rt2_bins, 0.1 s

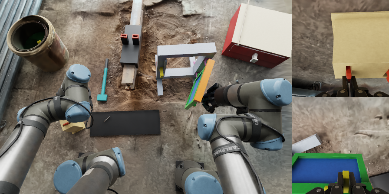R 355 -272 154, 14 35 -93, -95 32 -2, 11. L 257 393 131, -35 57 -74, -85 -52 0, 7. Camera 159 -57 831, 27 6 -96, 8 -100 -4

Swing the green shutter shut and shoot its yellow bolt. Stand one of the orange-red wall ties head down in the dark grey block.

0 128 129 128 128 128 127 255 128 128 129 128 128 128 254
